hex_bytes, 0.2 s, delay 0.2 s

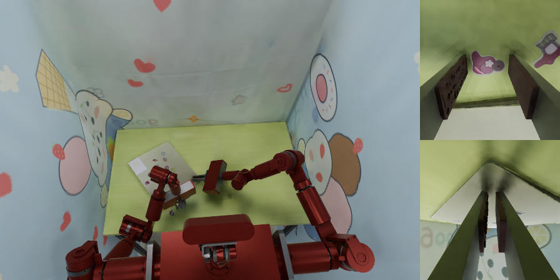R -91 1197 552, -78 58 21, -26 1 -97, 6. L -158 1206 416, 0 100 1, -87 0 -49, 38. Camera 1218, -1 84 55, 100 1 0

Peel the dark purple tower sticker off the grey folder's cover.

800800800800800800F1F8018077928008008008A0
